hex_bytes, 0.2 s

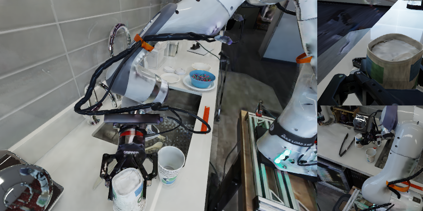R -48 382 150, 5 26 -96, -100 3 -4, 72. Camera 692, 4 61 79, 100 -6 0

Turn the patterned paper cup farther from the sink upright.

803804804800800800309
